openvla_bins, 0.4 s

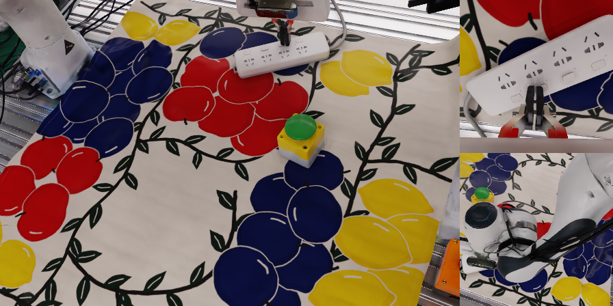R 129 -266 1016, 18 53 83, -94 -16 31, 0. Camera 775, -19 -52 -83

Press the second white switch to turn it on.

130 131 133 128 128 129 0
